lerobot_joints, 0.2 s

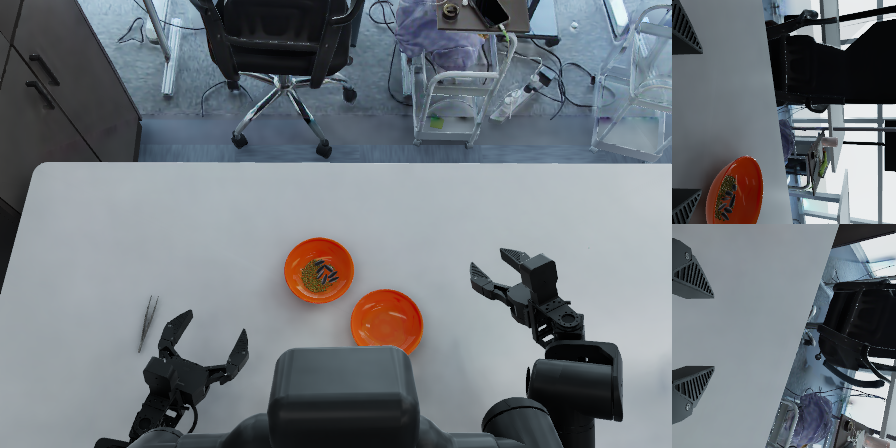R joints 27 -18 -30 -154 -5 68 44, 382 -314 134, 73 29 -62, 41 -91 6, 62. L joints 66 22 15 -141 18 -1 -11, 288 219 107, 89 -33 -31, -35 -94 0, 108. Camera 11 3 1150, 41 -1 -91, -2 -100 0
{"right_j1.pos": 27.5, "right_j2.pos": -18.4, "right_j3.pos": -30.0, "right_j4.pos": -154.4, "right_j5.pos": -5.0, "right_j6.pos": 67.7, "right_j7.pos": 44.1, "right_grip.pos": 58, "left_j1.pos": 66.2, "left_j2.pos": 21.6, "left_j3.pos": 14.8, "left_j4.pos": -141.4, "left_j5.pos": 18.0, "left_j6.pos": -1.3, "left_j7.pos": -11.3, "left_grip.pos": 100}

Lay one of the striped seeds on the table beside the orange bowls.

{"right_j1.pos": 26.3, "right_j2.pos": -27.9, "right_j3.pos": -24.8, "right_j4.pos": -152.2, "right_j5.pos": -7.8, "right_j6.pos": 66.2, "right_j7.pos": 44.6, "right_grip.pos": 21, "left_j1.pos": 58.2, "left_j2.pos": 32.2, "left_j3.pos": 19.4, "left_j4.pos": -138.0, "left_j5.pos": 23.9, "left_j6.pos": 5.6, "left_j7.pos": -19.9, "left_grip.pos": 100}
